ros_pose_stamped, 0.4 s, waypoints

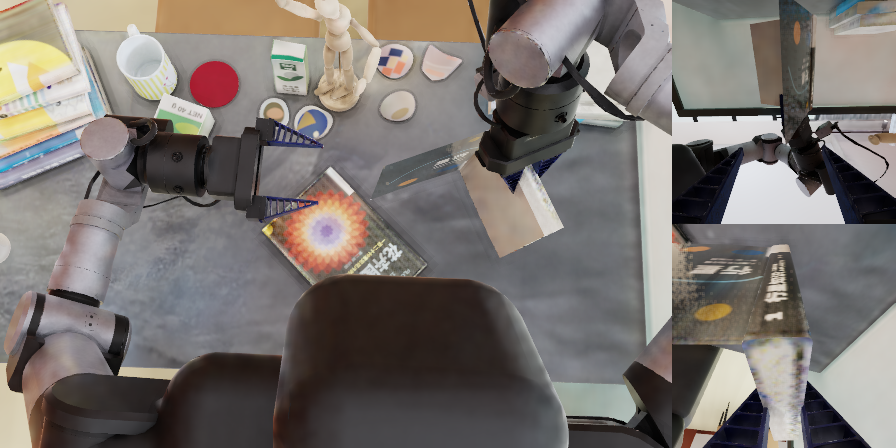R 321 -224 243, -28 -12 -95, 42 -91 -1, 26. L 331 57 211, -5 -100 -1, 100 -5 1, 80. Camera 116 18 1059, 17 1 -99, 4 -100 0
right_pose: {position: {x: 0.3212, y: -0.2244, z: 0.2428}, orientation: {x: 0.965, y: 0.214, z: -0.151, w: 0.028}}
right_gripper: {position: 0.0257}
left_pose: {position: {x: 0.3307, y: 0.0565, z: 0.2107}, orientation: {x: 0.516, y: 0.486, z: -0.507, w: 0.490}}
left_gripper: {position: 0.0798}

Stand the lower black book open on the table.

right_pose: {position: {x: 0.3608, y: -0.3003, z: 0.2385}, orientation: {x: 0.943, y: 0.295, z: -0.145, w: 0.046}}
right_gripper: {position: 0.0000}
left_pose: {position: {x: 0.2718, y: 0.0490, z: 0.1673}, orientation: {x: 0.693, y: 0.402, z: -0.442, w: 0.403}}
left_gripper: {position: 0.0801}
